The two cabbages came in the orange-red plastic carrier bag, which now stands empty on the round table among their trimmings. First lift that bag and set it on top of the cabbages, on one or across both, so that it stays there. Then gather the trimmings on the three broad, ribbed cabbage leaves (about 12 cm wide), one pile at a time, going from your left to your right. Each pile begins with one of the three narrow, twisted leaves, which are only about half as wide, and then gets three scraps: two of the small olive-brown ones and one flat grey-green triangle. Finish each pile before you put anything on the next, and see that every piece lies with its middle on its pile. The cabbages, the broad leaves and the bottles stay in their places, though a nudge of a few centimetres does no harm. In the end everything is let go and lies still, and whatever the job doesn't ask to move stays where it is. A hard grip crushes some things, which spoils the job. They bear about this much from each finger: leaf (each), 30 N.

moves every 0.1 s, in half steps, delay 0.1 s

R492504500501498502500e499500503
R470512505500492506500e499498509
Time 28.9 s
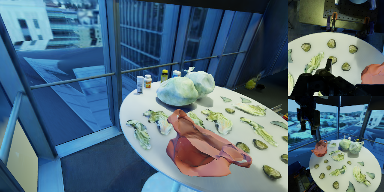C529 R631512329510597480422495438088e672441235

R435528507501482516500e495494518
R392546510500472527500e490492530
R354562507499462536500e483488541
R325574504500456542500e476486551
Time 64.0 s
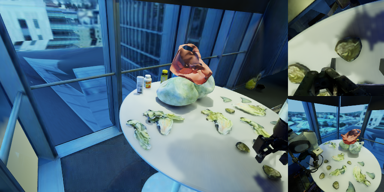C529 R611602324502600499400502504075e641441274

R520520469501480504500
R521522473503482503500
R521522475503484501500
R522522476503488501500
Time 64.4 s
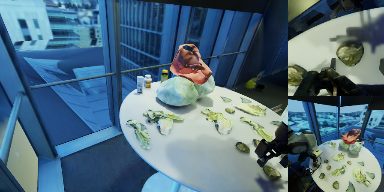C529 R612604323500600499400500498075e640442275

R521520479503490501500
R519516480503492501500
R520510483502492499500
R518504484502494499500
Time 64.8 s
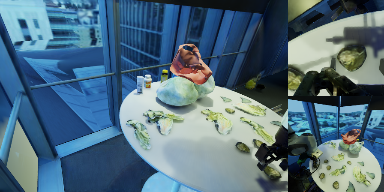C529 R612607322500600499400500496075e638443277

R517502486503494501500
R515500487504494501500
R515500487504494501500
R515500487502494499500
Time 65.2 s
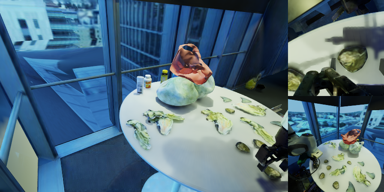C529 R612607322500600499400500495075e637443277

R514500485
R507498489
R503496495
R497494499
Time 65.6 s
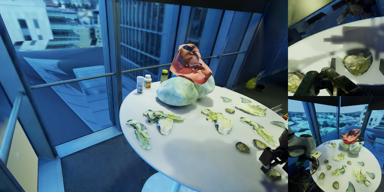C529 R615608320501600499400501493075e637443277

R496494499
R496494499
R497494499
R499496498
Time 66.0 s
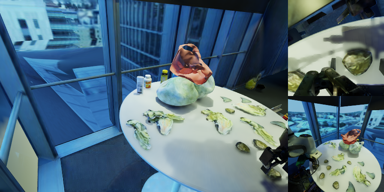C529 R614607320500600500400500493075e638443277

hold
hold
hold
hold
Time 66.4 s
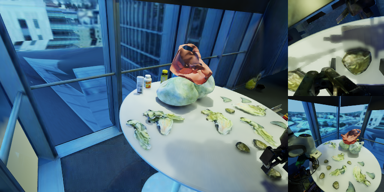C529 R614607320500600500400500493075e638442276

hold
R497510497
R496518495
R497524497
R500530500
R504530507
R504528513
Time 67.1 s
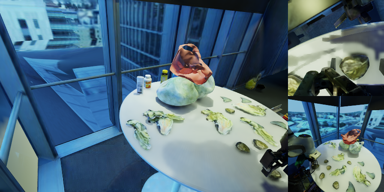C529 R614608318500600499400500493075e637443277

R503524516
R499520517
R497516518
R495514518
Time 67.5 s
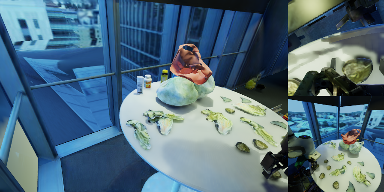C529 R614610317501600498400501493075e636444279

R495514518503500501478
R496512516503500501478
R499510511502500499481
R502504506500500500492
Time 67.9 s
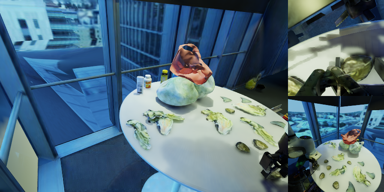C529 R614611319500600500400500493054e635445280

R500500500
R500500500
hold
hold
hold
R501502497
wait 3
R502490499
R502480499
R495452504
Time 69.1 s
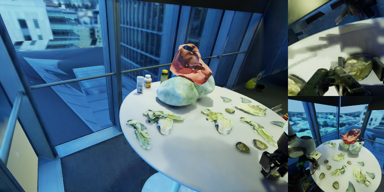C529 R614611320500600500400500493054e636444280

R483424507
R458412519
R439410527501506504500
R432418531501506504500
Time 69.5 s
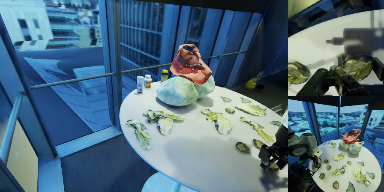C529 R611603325501600500400501491054e639442276

R428442537501506502500
R426462544
R425476548
R424488551497504497500
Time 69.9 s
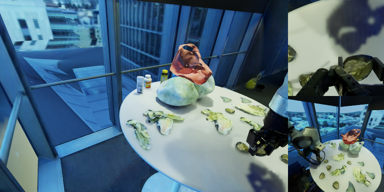C529 R601596332498600501400499492054e641441273

R420498554497504497500
R418502553497506497500
R414504554497506497500
R410504553497506497500
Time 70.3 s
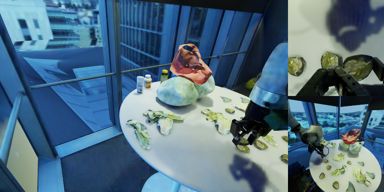C529 R591595341499600501400499491054e635444278

R410502553497506497500
R410502553497506497500
R410502555495508497500
R412500554496508499500
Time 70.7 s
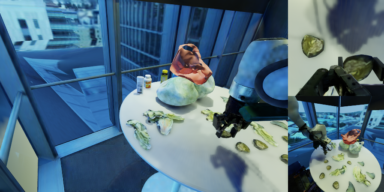C529 R580596350500600501400500490054e628448283

R411500557497508499500
R409500557497506499500e444544528
R411500557497506499500
R409498557497506497500
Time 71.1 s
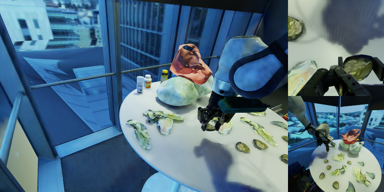C529 R568596359499600501400499491054e622454288

R412498561497506497500
R414496562499506496500
R415496564499508496500
R413496564499508496500
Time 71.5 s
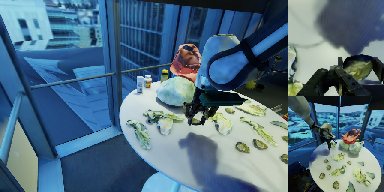C529 R557596368499600500400499490054e615461292

R413496564499508498500
R411498565499508498500
R414498566499508498500
R422498560499508496500
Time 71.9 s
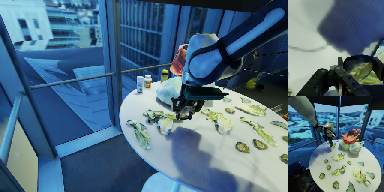C529 R546597376499600500400499491054e610469297

R429500555499508498500
R439502548499508498500
R448500543499508498500
R456498534499508498500
